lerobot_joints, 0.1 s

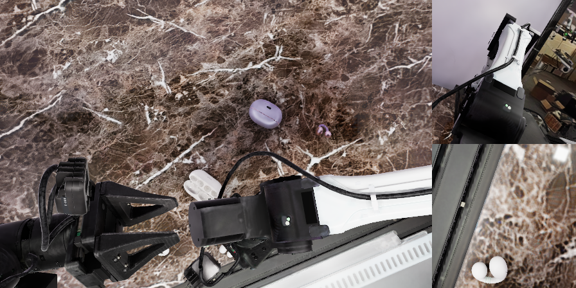R joints 80 125 97 -44 -12 -33, 83 86 56, -14 35 -93, 94 35 -1, 43. L joints -28 62 29 56 73 -53, 144 139 329, -20 -97 12, -83 23 51, 40. Camera 124 88 753, 17 -7 -98, -38 -93 0
{"right_j1.pos": 80.3, "right_j2.pos": 125.3, "right_j3.pos": 97.0, "right_j4.pos": -44.0, "right_j5.pos": -12.4, "right_j6.pos": -32.9, "right_grip.pos": 45, "left_j1.pos": -27.9, "left_j2.pos": 61.9, "left_j3.pos": 29.2, "left_j4.pos": 55.8, "left_j5.pos": 72.6, "left_j6.pos": -53.2, "left_grip.pos": 42}

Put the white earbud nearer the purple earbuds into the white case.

{"right_j1.pos": 81.3, "right_j2.pos": 121.2, "right_j3.pos": 93.8, "right_j4.pos": -46.1, "right_j5.pos": -10.3, "right_j6.pos": -30.9, "right_grip.pos": 45, "left_j1.pos": -28.0, "left_j2.pos": 62.3, "left_j3.pos": 30.9, "left_j4.pos": 55.7, "left_j5.pos": 72.7, "left_j6.pos": -53.1, "left_grip.pos": 43}
